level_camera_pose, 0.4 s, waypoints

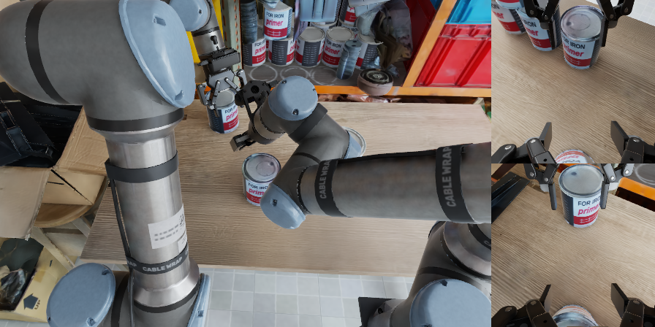R -1 619 538, -24 87 44, 88 0 47, 76. L -63 618 654, 24 87 -44, -88 0 -47, 76. Camera 754, -2 80 60, 100 3 0
R500655385476587544588500547076 L484655413524587456412500453076

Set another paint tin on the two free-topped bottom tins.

R494655415459586530559500581076 L468655435541587470441500419076
